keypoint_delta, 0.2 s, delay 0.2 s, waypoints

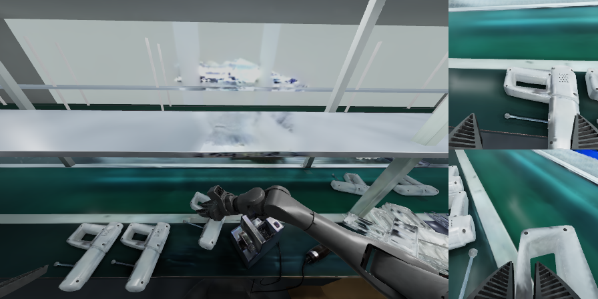R -114 577 392, -70 62 34, 43 0 90, 26. L -595 495 130, -16 70 69, 99 10 13, 118. Base. Camera 665, 1 51 86, 100 -1 0

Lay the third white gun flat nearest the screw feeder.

R470516419506504490478504446 L499500501506500501497501499
